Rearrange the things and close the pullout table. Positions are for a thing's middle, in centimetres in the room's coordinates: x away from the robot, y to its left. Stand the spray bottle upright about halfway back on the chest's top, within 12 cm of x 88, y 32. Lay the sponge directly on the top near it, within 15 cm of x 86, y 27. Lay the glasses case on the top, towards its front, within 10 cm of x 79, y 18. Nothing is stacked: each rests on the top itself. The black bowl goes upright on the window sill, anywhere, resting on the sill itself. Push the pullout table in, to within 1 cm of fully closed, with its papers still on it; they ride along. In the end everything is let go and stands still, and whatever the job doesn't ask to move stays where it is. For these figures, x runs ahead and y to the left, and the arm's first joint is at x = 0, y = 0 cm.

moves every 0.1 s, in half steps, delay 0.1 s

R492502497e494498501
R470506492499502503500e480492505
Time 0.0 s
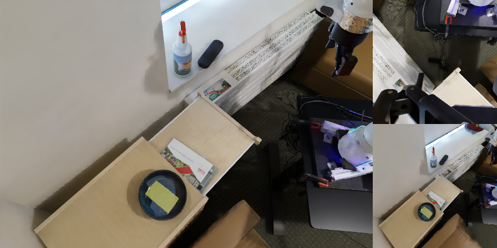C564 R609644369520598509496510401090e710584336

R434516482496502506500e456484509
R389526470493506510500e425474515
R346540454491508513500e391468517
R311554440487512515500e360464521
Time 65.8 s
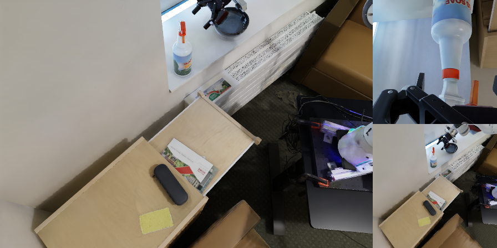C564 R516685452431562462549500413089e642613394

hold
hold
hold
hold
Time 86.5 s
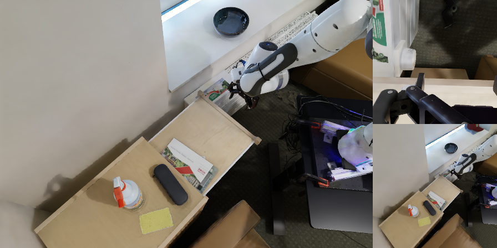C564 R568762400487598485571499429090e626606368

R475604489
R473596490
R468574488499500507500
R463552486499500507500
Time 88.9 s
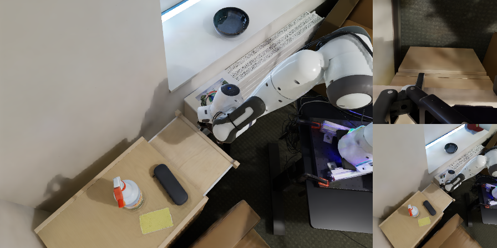C564 R531779364485598486571500430090e606626350

R435504442
R428504436
R443504449
R439504445
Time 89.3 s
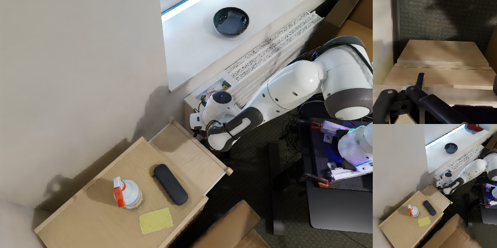C564 R523779356485598485571500430090e604629344

R435506442
R428506436
R441506448
R436506444
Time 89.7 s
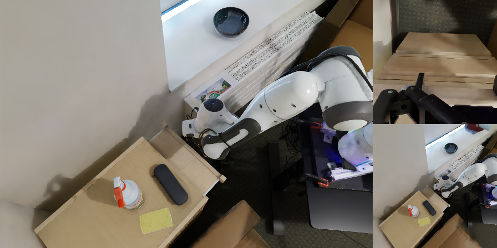C564 R515779348485598485571500430090e603633339

R435506442
R435506442
R448506454
R453506460
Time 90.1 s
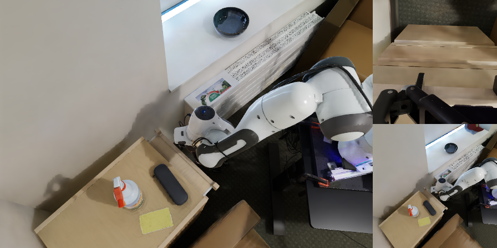C564 R507779340485598485571500430090e602637335

R458506467
R469506477
R470506479
R472506478
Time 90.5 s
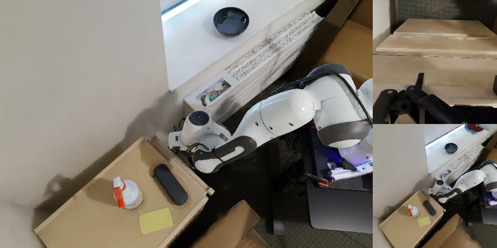C564 R503779336485598485571500430090e601640332

R478506481
R478506481
R478506481
R480504481
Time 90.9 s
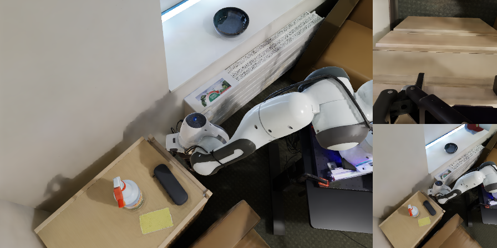C564 R501779334485598485571500430090e601642331

R479504479
R479504479
R479504479
R481504482
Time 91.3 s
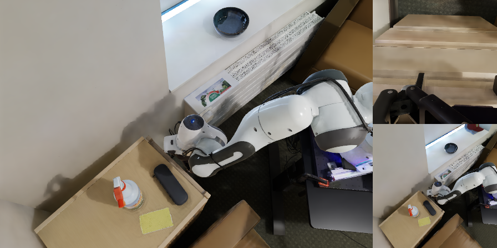C564 R499779332485598485571500430090e600644330

R485504487
R488504488
R490502487
R490502487
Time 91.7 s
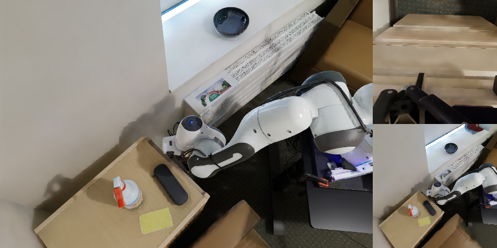C564 R498780332486598486571500430090e600645330

R490502487
R490502487
R490500487
R490498487
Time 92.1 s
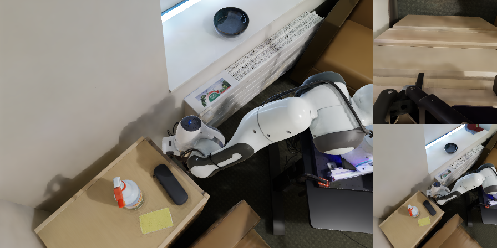C564 R498780333486598486571500430090e600646330

R491498486
R491498486
R491498486
R491498486
R491498486
R504488500
R518480516
R536454534
R554430554
R571404566
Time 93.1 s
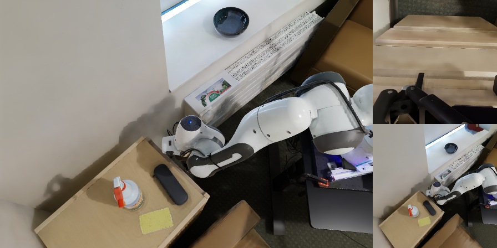C564 R498778334485598486571501429090e601643331

R587386572
R589392562
R590406551
R581436533
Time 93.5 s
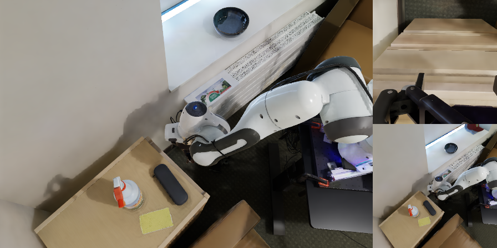C564 R502765342484598486569501428090e603632333

R571464520498496496500
R561482513498494496500
R552492513499494498500
R548494513
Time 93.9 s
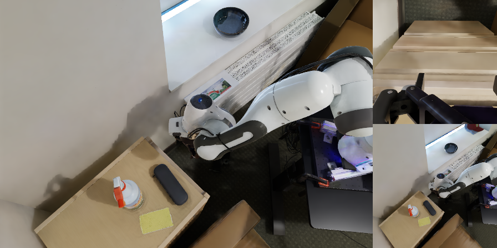C564 R505761343485598486569501428090e606626334

R545490512
R541490512
R540498510
R537508509
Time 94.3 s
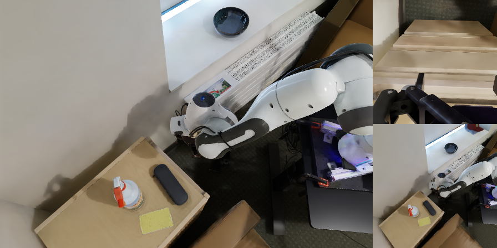C564 R506758344484598485571501430090e607623334

R532518507
R522520505
R509516500
R499508498
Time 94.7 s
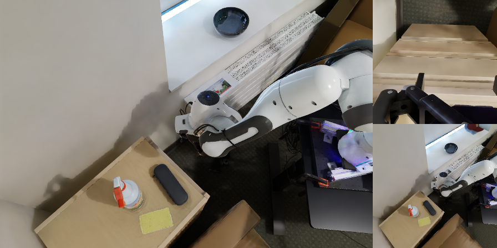C564 R512760345486598486571500430090e608621335

R491502495
R489502496
R489502496
R490502498
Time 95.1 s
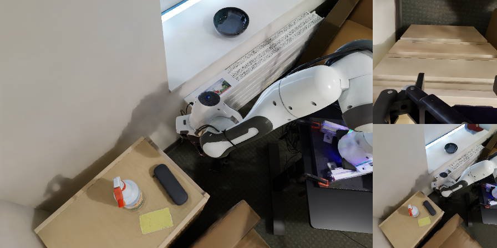C564 R512760345486598486571500430090e608621335

R491502500
R492502502
R492502502
R494504501
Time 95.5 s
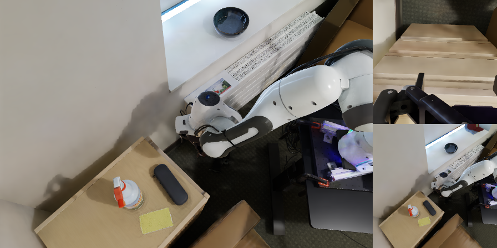C564 R511759345485598485571500430090e608621335

R497506499
R500506500
R500506500
hold
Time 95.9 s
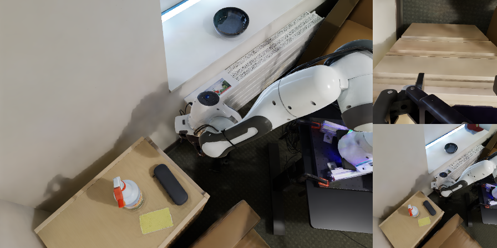C564 R510760345485598485571500430090e608622335

hold
hold
hold
hold
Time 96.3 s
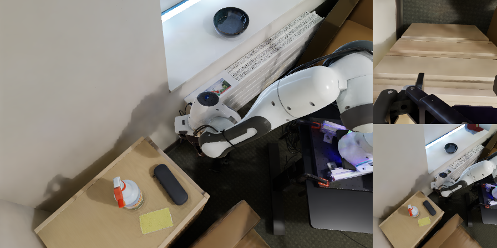C564 R510760345485598485571501430090e608622335

hold
hold
hold
hold
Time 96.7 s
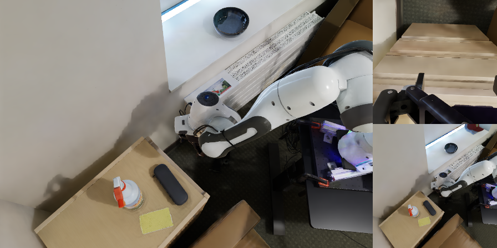C564 R510760345485598485571501430090e608622335

hold
hold
hold
hold
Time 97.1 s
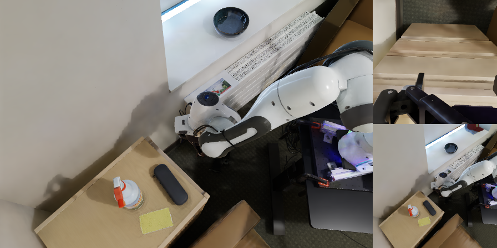C564 R510760345485598485571500430090e608622335

hold
hold
hold
hold
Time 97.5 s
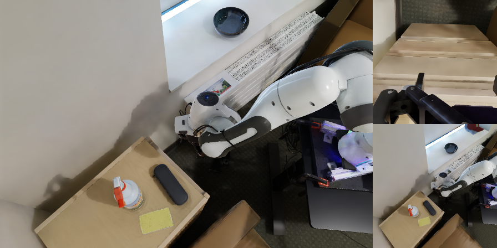C564 R510760345485598485571500430090e608622335

done
